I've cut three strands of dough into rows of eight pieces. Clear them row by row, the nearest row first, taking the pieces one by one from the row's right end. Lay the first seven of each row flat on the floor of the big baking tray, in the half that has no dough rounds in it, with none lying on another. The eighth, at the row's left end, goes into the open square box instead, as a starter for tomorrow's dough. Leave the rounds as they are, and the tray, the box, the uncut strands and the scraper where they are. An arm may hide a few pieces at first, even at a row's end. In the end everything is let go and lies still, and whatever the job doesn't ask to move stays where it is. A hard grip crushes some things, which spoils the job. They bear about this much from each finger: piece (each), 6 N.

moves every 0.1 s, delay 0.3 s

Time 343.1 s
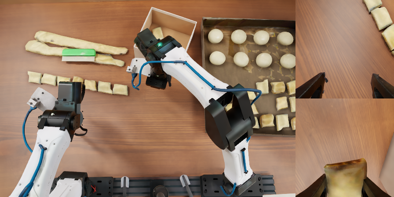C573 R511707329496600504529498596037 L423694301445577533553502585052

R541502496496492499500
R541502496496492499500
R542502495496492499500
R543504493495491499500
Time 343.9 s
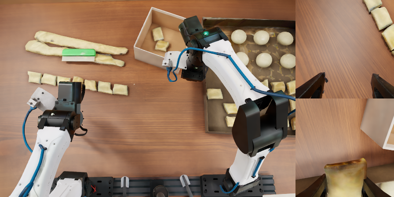C573 R539701333497600505523496597037 L423694301445577533553502585052

R541513492494491500500
R541514492495491500500
R541515492495491500500
R539518492495491500500
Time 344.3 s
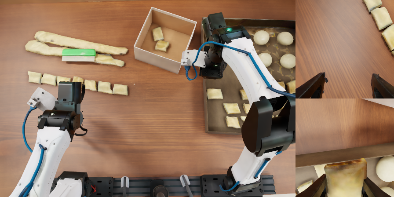C573 R553701335498600504519496598037 L423694301445577533553502585052

R538522493495491500500
R537526493495492500500
R537530495495492500500
R537534494494493501500
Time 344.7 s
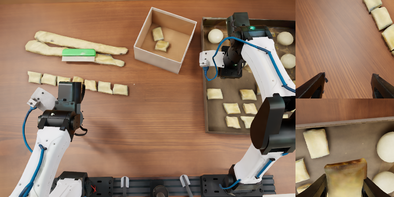C573 R568702334499600502515498599037 L423694301445577533553502585052

R537538493493493501500
R536541495492494501500
R534541498493495501500
R526543494492495502500
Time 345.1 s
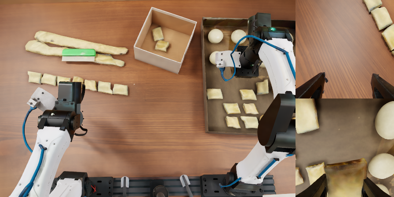C573 R582703336500600505512495599037 L423694301445577533553502585052

R520543490492496502500
R508544486492496503500
R500545481490496503500
R495542478489497503500
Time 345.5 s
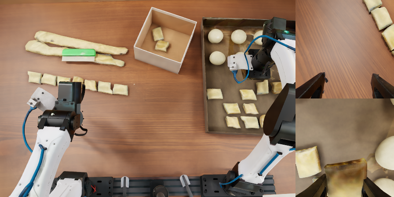C573 R593711336501600503510497599037 L423694301445577533553502585052

R495540482490498503500
R496537485492498503500
R496536486493498503500
R496534484492499503500
